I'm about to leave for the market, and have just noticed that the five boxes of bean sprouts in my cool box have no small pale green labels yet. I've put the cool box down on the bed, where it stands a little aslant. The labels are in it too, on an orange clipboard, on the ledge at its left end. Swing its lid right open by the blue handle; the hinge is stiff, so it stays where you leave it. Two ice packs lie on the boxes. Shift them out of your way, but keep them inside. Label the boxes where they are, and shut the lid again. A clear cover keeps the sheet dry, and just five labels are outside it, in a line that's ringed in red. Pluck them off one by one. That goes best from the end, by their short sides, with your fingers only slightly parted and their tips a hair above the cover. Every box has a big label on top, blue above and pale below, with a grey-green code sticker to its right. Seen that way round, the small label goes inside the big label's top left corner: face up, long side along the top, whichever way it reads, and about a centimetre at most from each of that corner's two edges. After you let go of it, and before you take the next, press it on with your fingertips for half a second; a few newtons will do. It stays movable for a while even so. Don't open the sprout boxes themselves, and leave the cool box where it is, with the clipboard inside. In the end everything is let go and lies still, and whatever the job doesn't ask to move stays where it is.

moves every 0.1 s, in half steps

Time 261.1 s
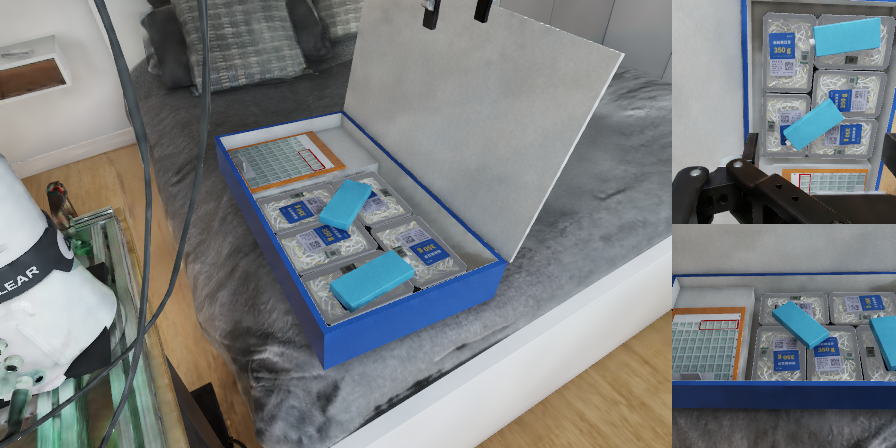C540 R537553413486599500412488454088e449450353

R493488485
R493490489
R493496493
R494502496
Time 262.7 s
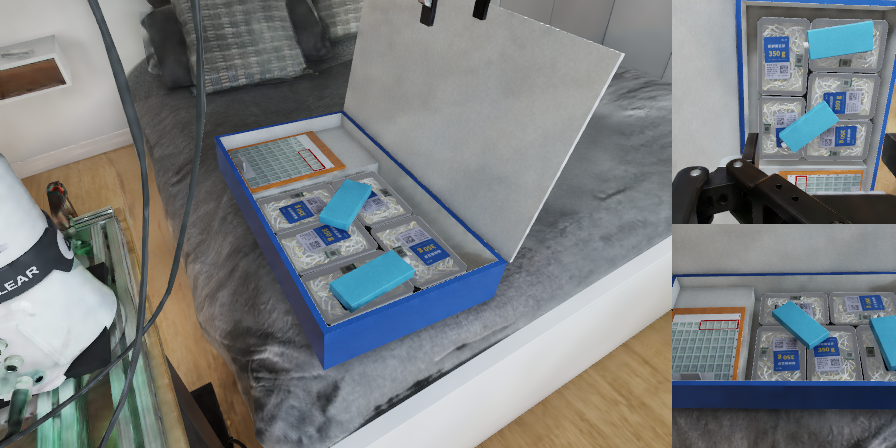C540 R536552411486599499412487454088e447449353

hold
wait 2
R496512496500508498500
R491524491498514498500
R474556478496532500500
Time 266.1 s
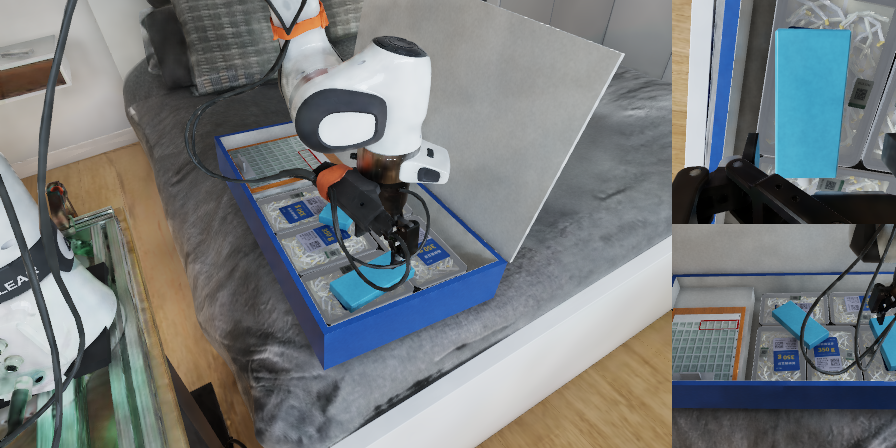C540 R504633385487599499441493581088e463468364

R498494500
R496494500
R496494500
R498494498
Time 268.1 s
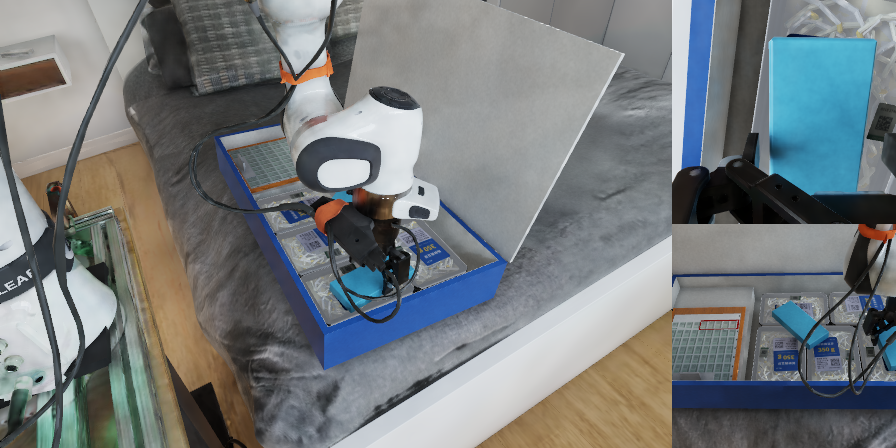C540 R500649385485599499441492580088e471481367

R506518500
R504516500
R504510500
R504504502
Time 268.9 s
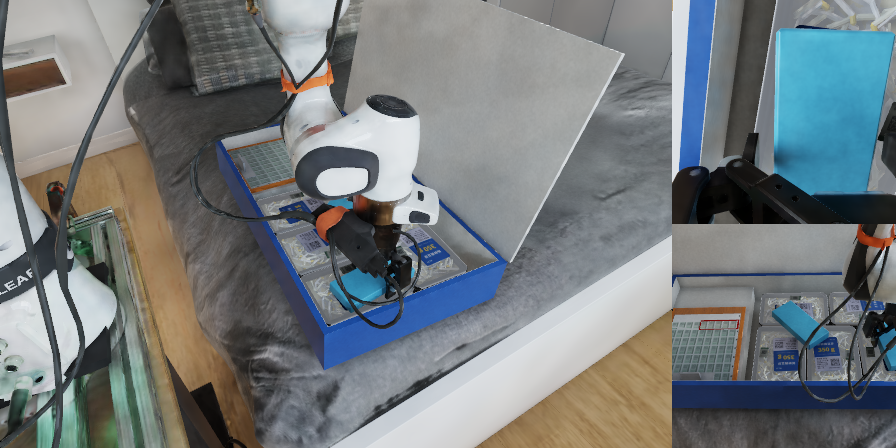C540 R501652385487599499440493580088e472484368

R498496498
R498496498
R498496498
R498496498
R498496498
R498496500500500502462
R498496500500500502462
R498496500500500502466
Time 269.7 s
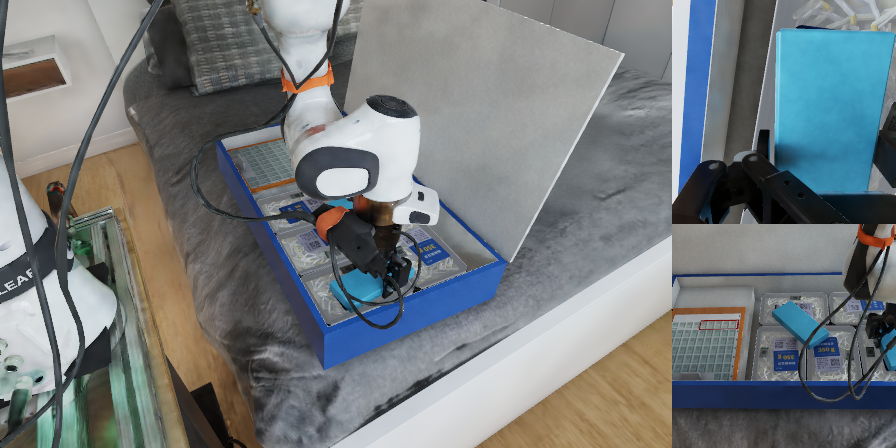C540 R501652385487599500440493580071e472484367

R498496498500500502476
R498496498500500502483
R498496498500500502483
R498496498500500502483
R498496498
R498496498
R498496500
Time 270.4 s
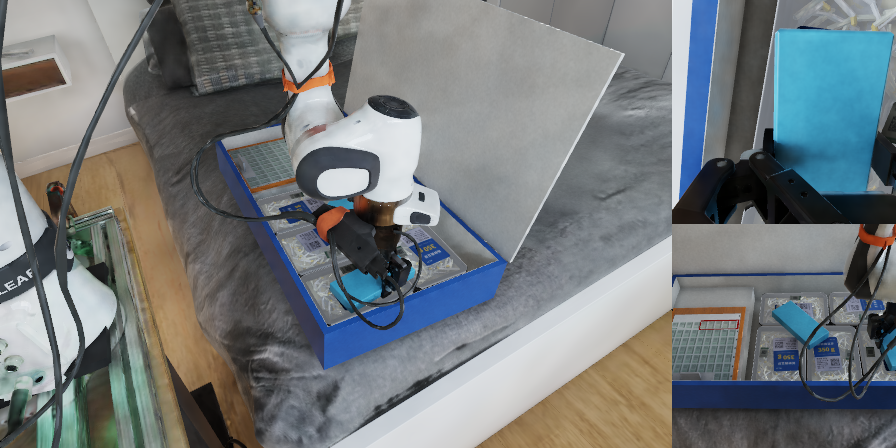C540 R501652384487599500440492580067e472484367

R498496500
R498496502
R498498502
hold
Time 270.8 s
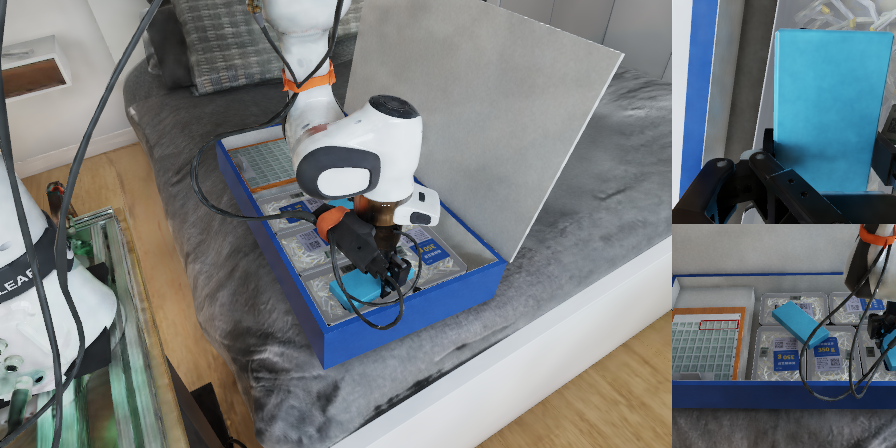C540 R501652384486599500440492580067e472483367

hold
R502486502
R504474502
R503454510500504498490
R499436518498506498490
R480440548496518498490
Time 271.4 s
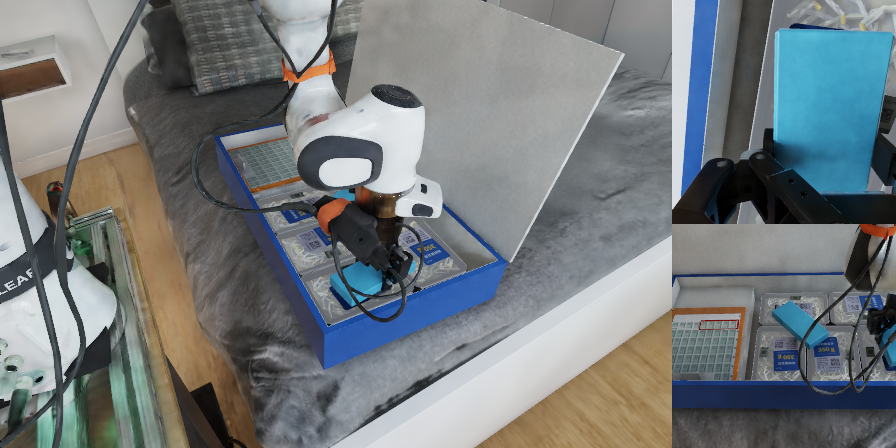C540 R501647386486599501441491580067e470480367

R460452575494528498490
R447482587494530496490
R443508585492528497490
R456534558494520496490
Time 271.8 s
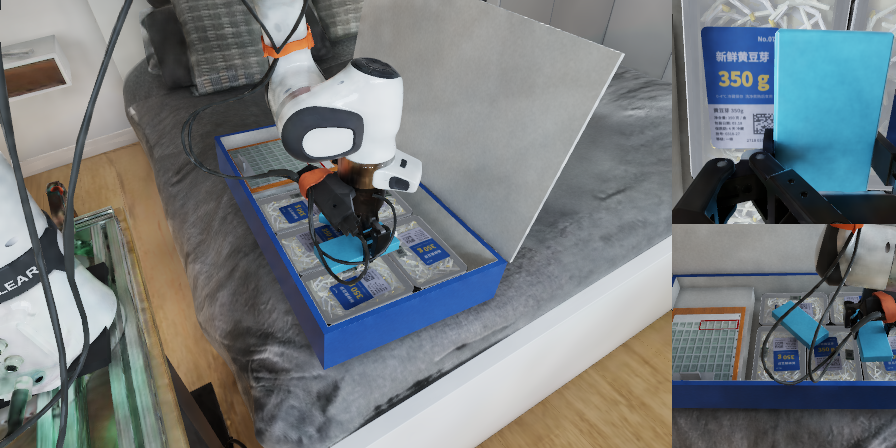C540 R494643399485599501450491586067e464476373

R474550532494514496490
R497552508496510494490
R512550501498510494490
R522540502499508492490
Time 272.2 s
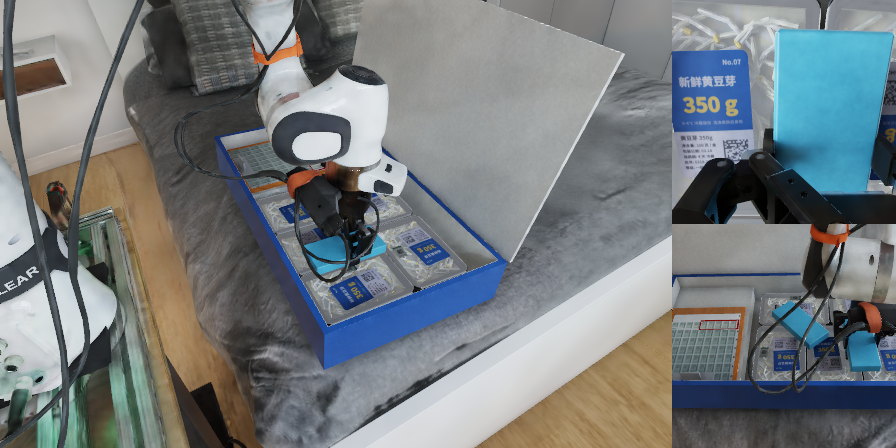C540 R489647400483599499452492588067e463479377

R525530506499508492490
R525522508499508492490
R523518508499506492490
R523518506499506492490
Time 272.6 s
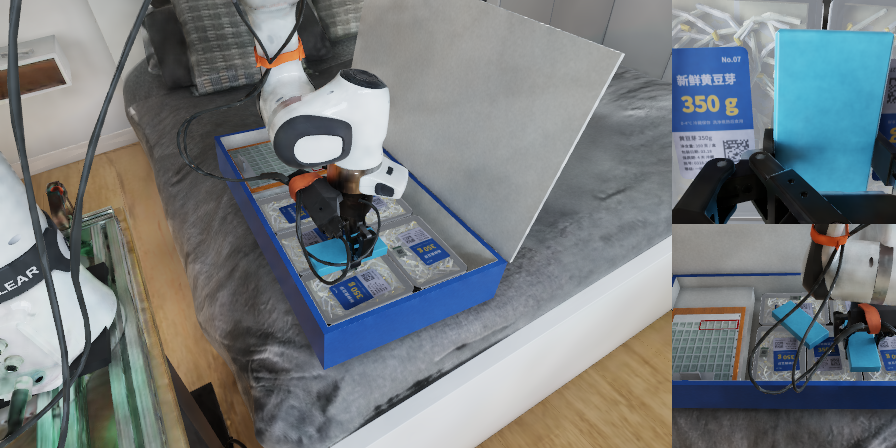C540 R489648401483599499453492588067e464480377

R520518504499506492490
R516518505499506492490
R510516501500504494490
R506510502
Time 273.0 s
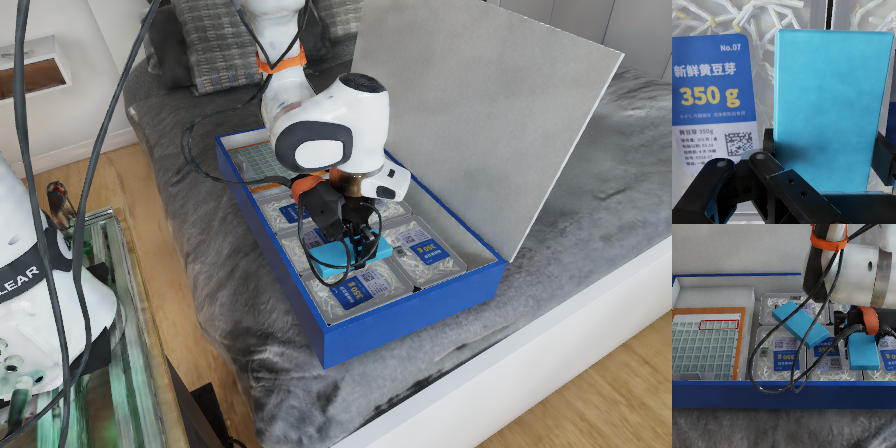C540 R491650401486599500455494589067e465482378

R502504502
hold
hold
hold
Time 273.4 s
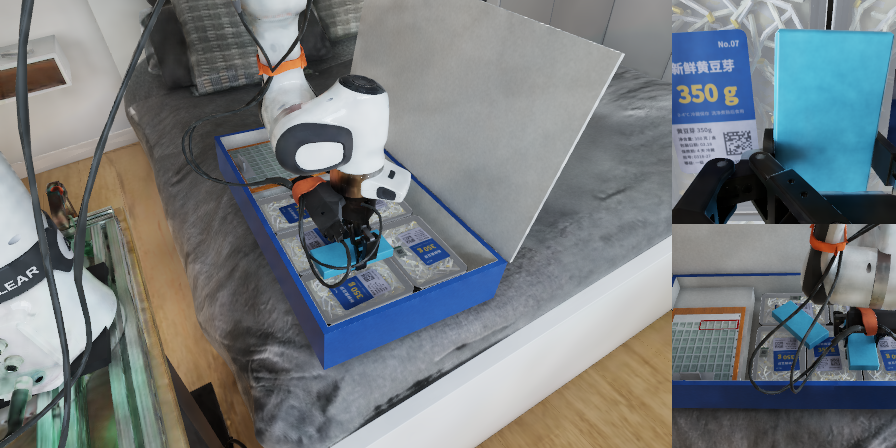C540 R492651401487599500455494589067e465483378

R498496498
R500496496
R500498496
R500498496
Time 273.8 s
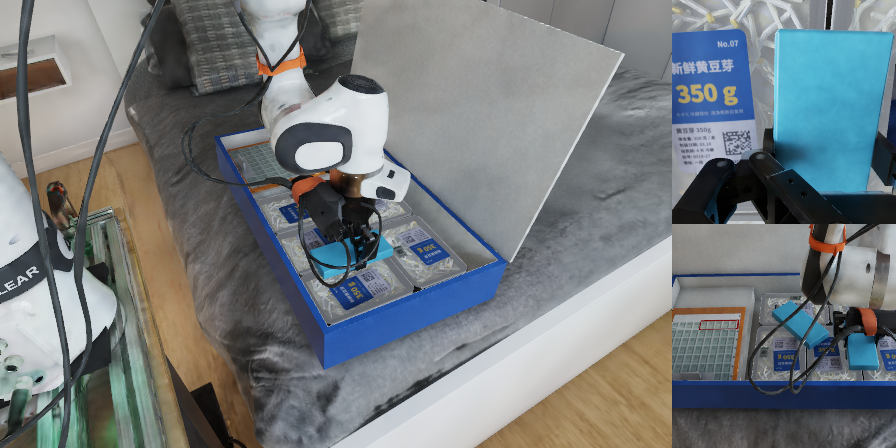C540 R492651401487599500455494589067e465483378

R498498498
R498496498
R498498498
R498498498500500502521
R498498498500500502521
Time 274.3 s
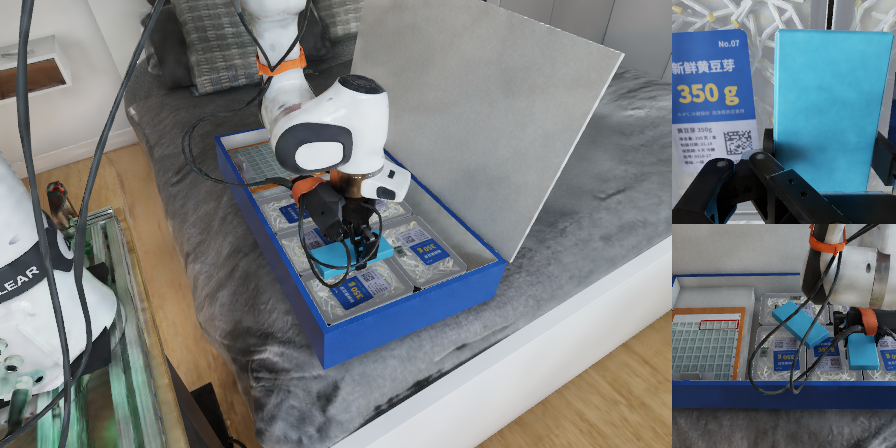C540 R492651401487599500455494589072e465483378

R498498498500500502521
R496498498500500502512
R496500496
R494500496
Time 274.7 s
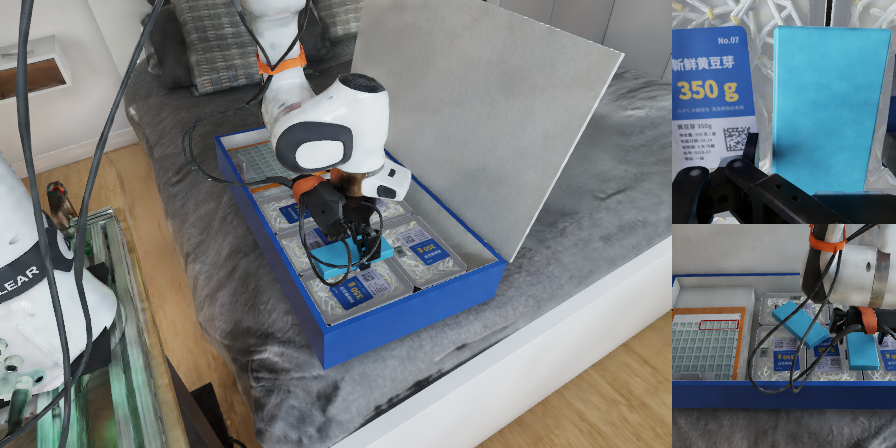C540 R492650402487599500455494589088e464483378

R494500496
R494500496
R496500496
hold
hold
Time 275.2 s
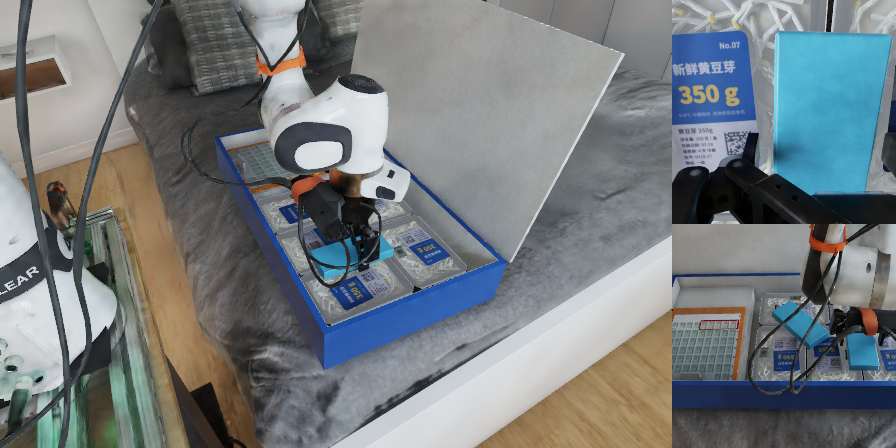C540 R492650401487599500455494589088e464483378

hold
hold
hold
R502486502
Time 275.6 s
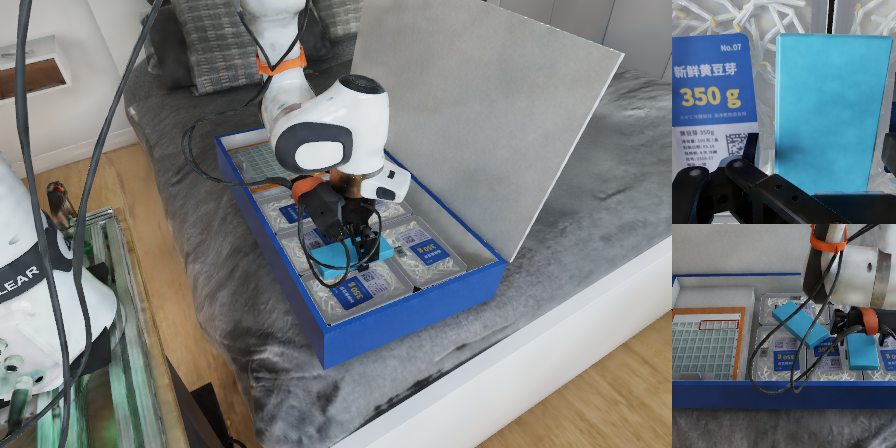C540 R492650401486599500455494589088e464482378

R504474502
R508440503
R510408501
R512388503500496498500
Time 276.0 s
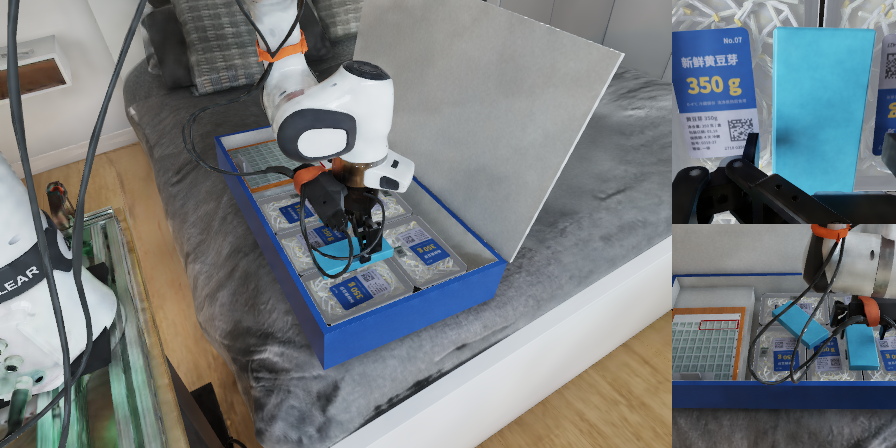C540 R493644402486599501456493589088e462477376

R511378509500492498500
R501404542500474498500
R492434573502458498500
R485468614504436498500
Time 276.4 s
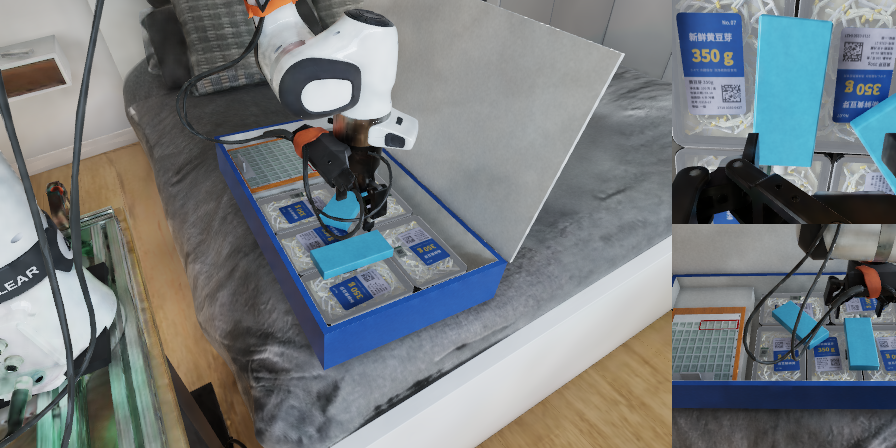C540 R494629408486599501447491584088e456467374

R485494644506420498500
R492508655508418497500
R500518656510420497500
R506528630508434497500
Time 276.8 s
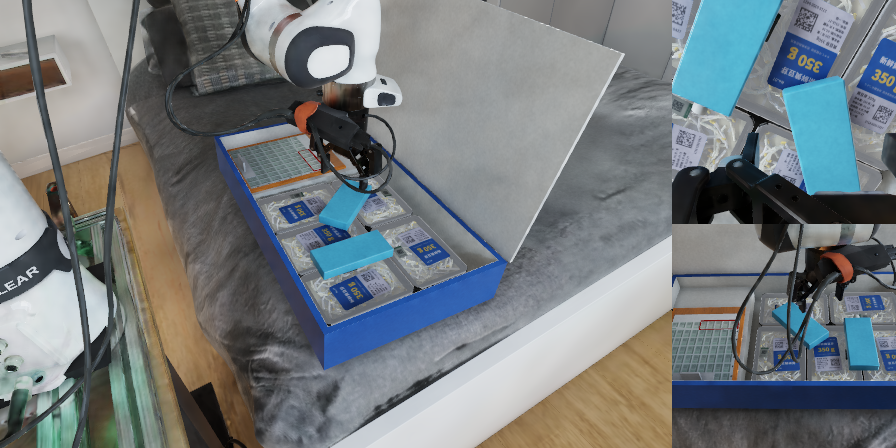C540 R491625429486599500420488558088e452467378

R511536607506444498500
R512542571504462498500
R512546549502474498500
R510542529500484498500
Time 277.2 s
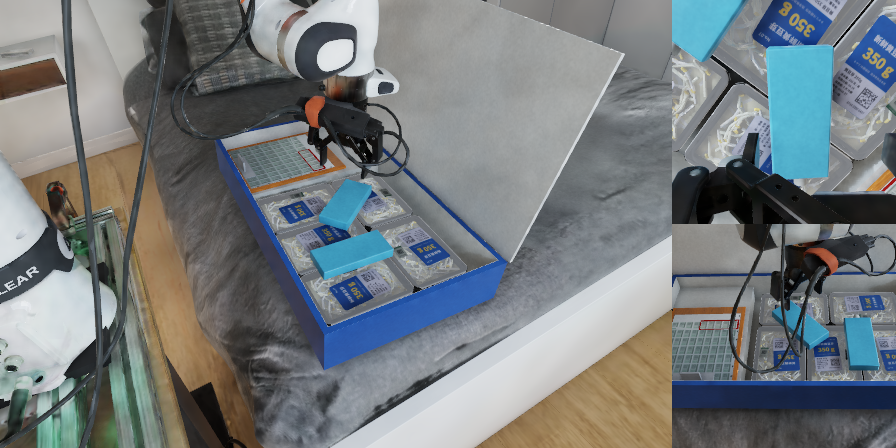C540 R491627438486599500411487544088e453472381

R510536521500488498500
R508528519500490498500
R507524517500492498500
R507520517500492498500
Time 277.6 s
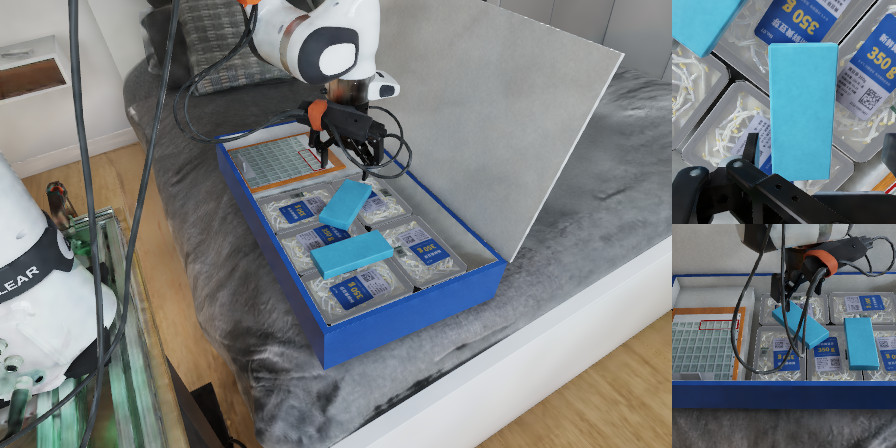C540 R491628438486599500410487542088e454473382

R505520516500492498500
R505520516500494498500
R503516512
R501510508
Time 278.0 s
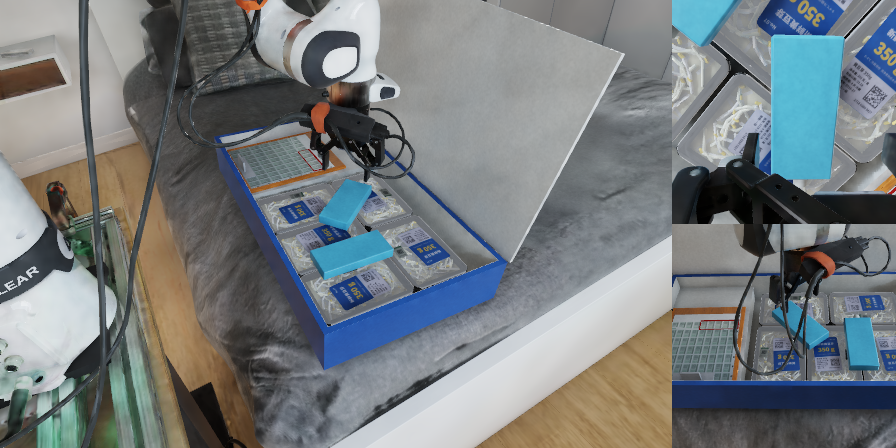C540 R491631440486599500409487539088e455475384

R502504504
hold
R502496498
R502494496
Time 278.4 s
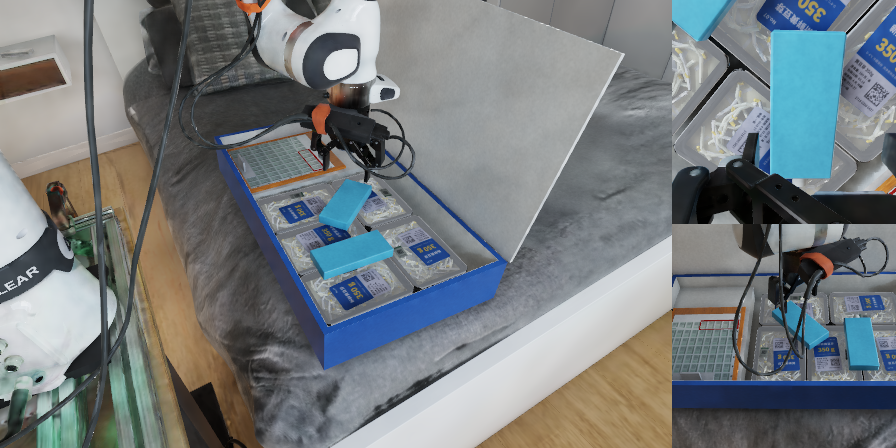C540 R492632441486599500409487539088e455476384

R502496496
R500496496
R500496496
R500496496
R500496496
R500496496
R500496496
R498496496
R498496498
R498496498
R498496498
R496498496
R498498498
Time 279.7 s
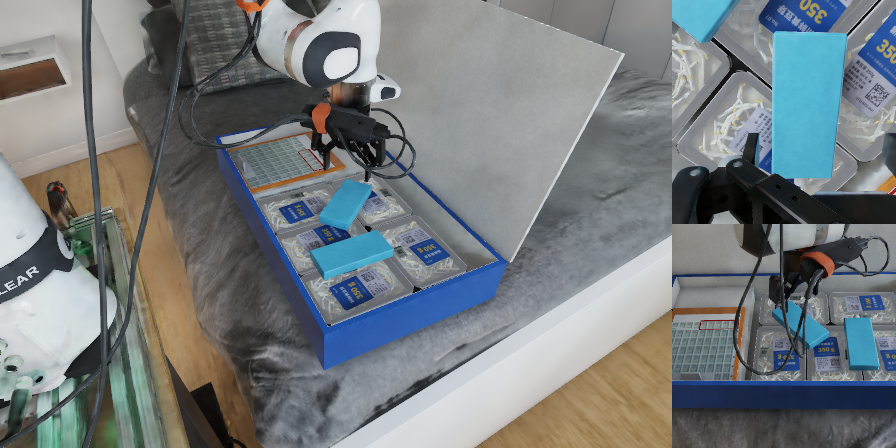C540 R492631440486599500409488539088e455476384

hold
hold
R500514502
R498530502
R494564502
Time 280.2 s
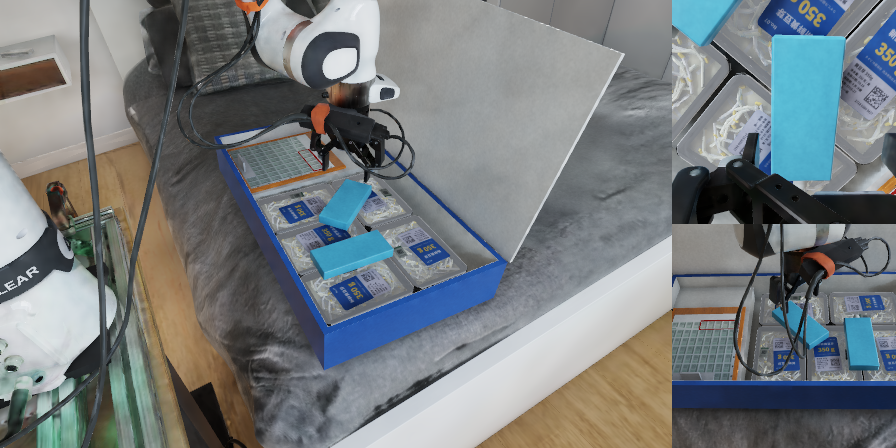C540 R491631440486599499409488539088e455476384

R492598503
R492614505
R495616510
R501594516
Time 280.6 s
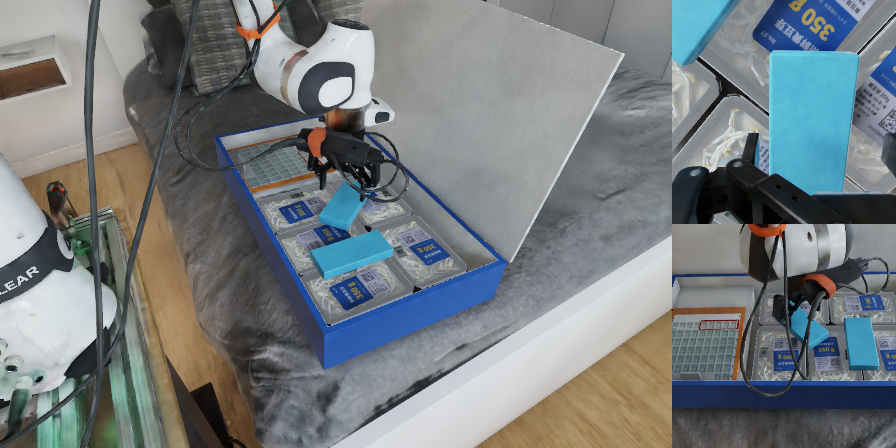C540 R488643437486599499409488539088e457483387

R508570521
R510546523
R512530523
R512522521
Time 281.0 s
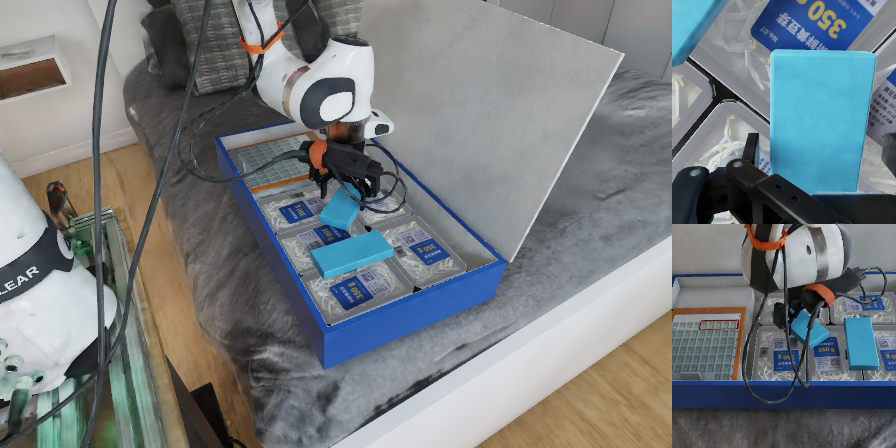C540 R489648438487599499409488539088e458488389

R510520519
R507520515
R507520513
R505520512
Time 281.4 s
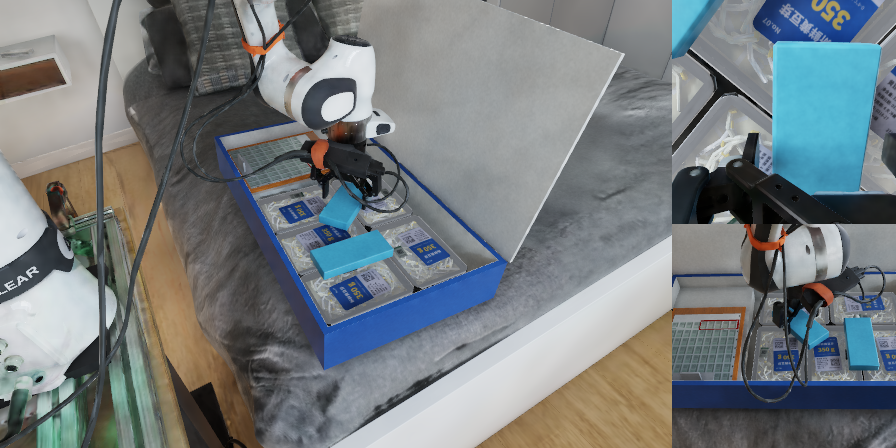C540 R489649439487599499409488539088e458489389

R503516510
R501510508
R498504506
R498498502
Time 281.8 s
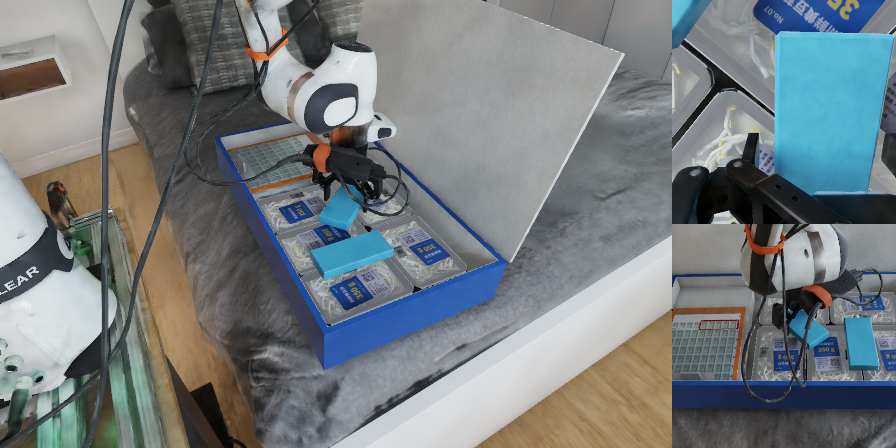C540 R490651440487599500409488539088e458491390

R498494500
R498494498
R498494496
R498494496
R498494496
R498494496
R498494496
R498494496
R498494496500500500462
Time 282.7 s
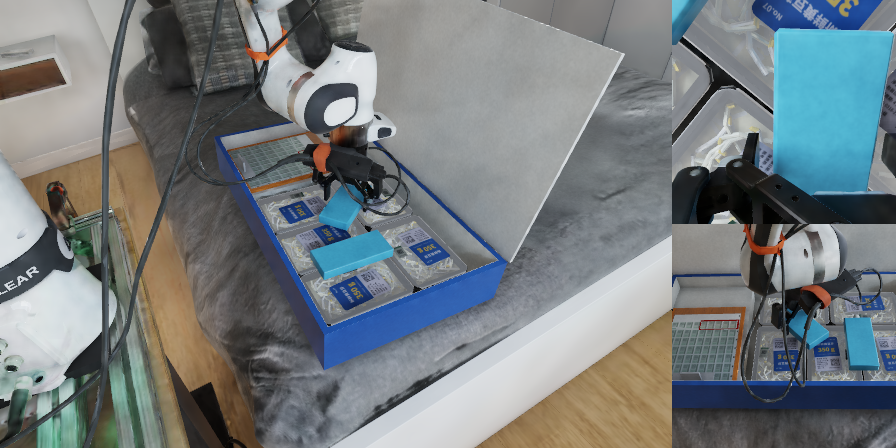C540 R490651441487599500409488539086e458491390

R498494496500500500462
R498496496500500500465
R498496496500500500476
R498496496500500500483
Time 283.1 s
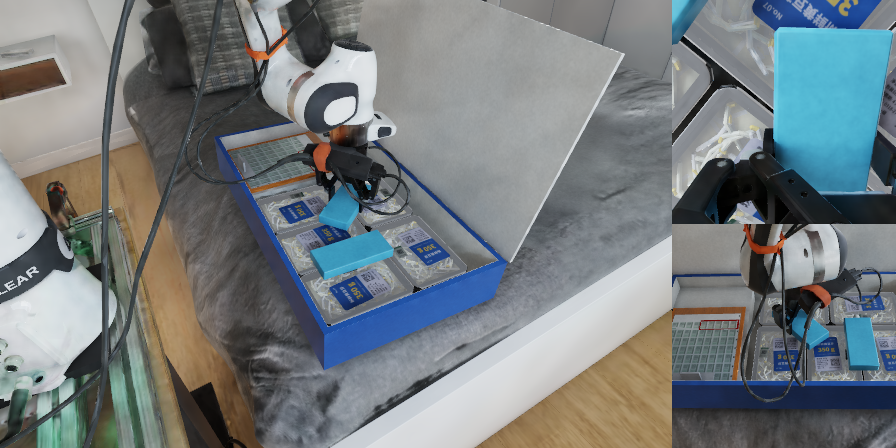C540 R490651441487599500409488539067e458491390

R498496496500500500483
R498498496500500500483
hold
hold
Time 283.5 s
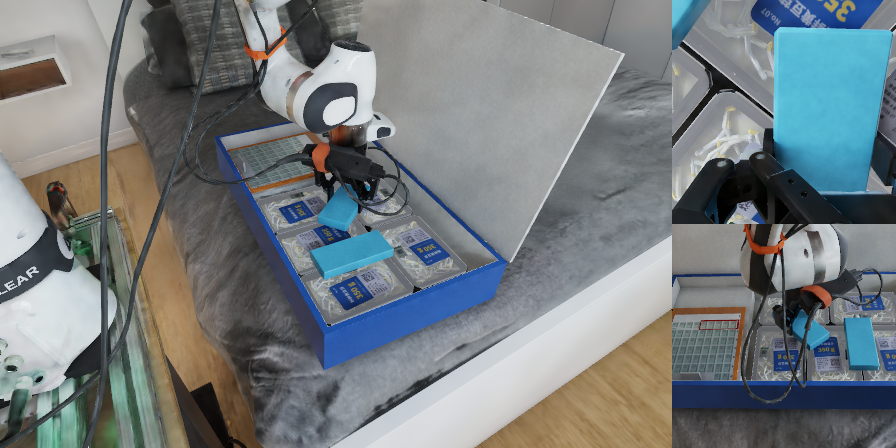C540 R489651440487599499409488539067e458491389

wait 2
R502498502
R502498502
R502498502
R502498502
R504486502
R506474504
R514456503500494500490
R520438500502490500490
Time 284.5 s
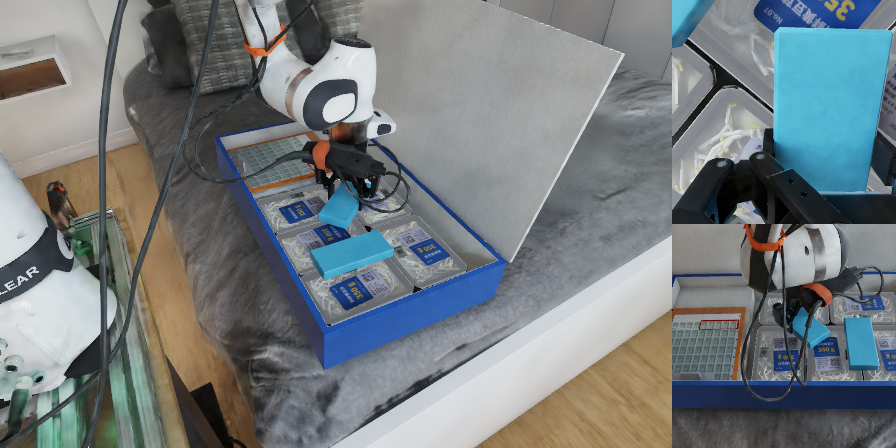C540 R490648440488599500408488538067e458489389

R529448492502474502490
R537462483502460504490
R550482474504438504490
R562498469506424504490
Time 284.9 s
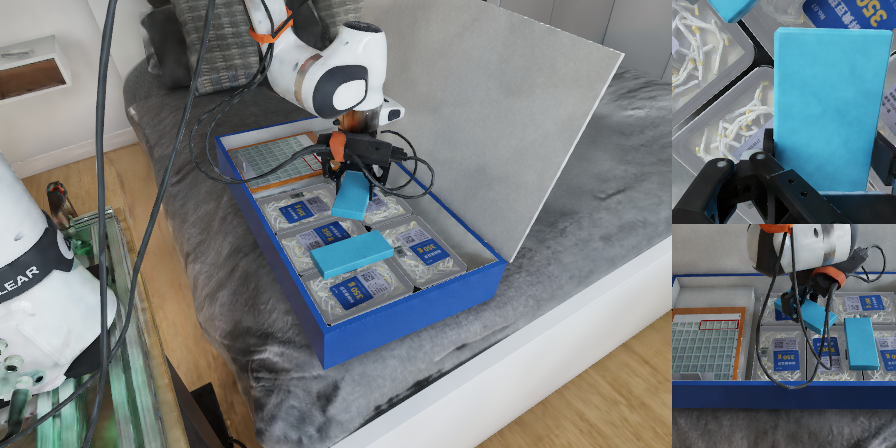C540 R496643438488599501402488518067e461485384

R572508468506416504490
R578512474508414503490
R575514484508422503490
R568520493506428504490
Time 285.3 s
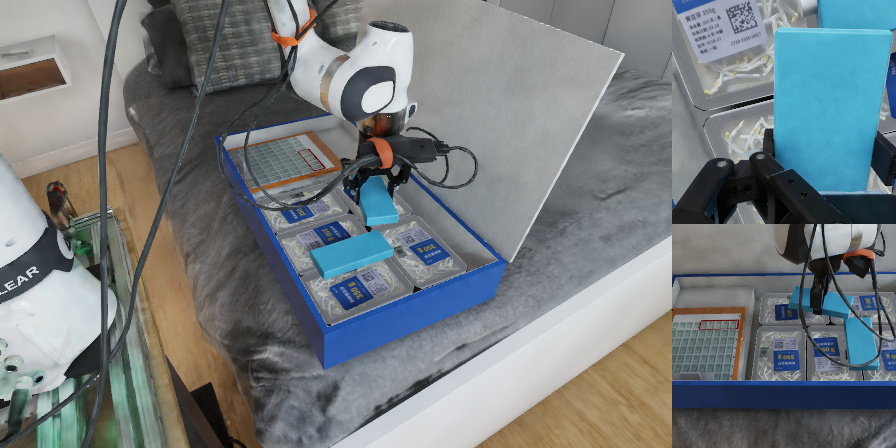C540 R506642432487599501404488477067e467487377

R558538497504444502490
R550552500502456502490
R538566503502474502490
R531572506500484502490
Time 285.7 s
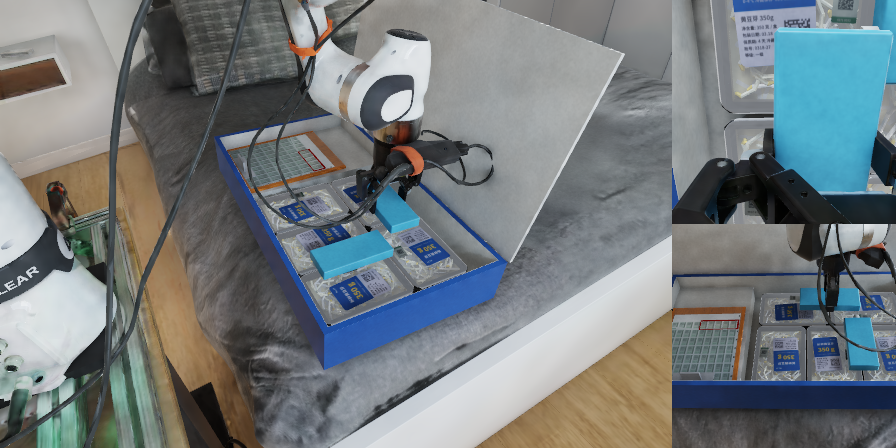C540 R512646429487599500410489457067e471491374

R521564508498492502490
R517552513
R515536515
R515524515
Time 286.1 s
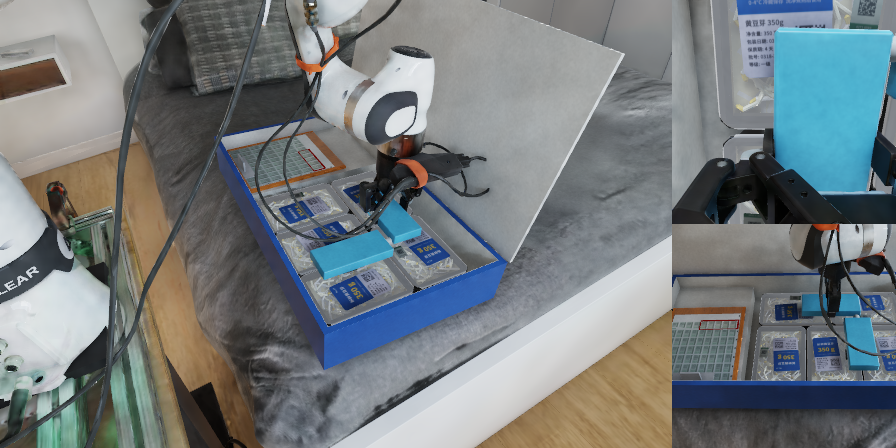C540 R512652429487599500411488455067e473497375

R515516513
R513514511
R511512509
R509510507
